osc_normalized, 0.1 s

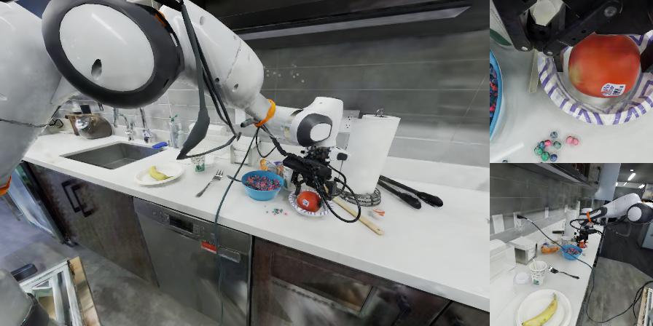R 689 -250 41, 0 0 -100, -17 -98 0, 88. Camera 165 -393 402, 70 59 -40, 65 -76 1

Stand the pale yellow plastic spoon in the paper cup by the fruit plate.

[-0.002, 0.002, 0.087, 0.000, 0.000, 0.000, -1.00]
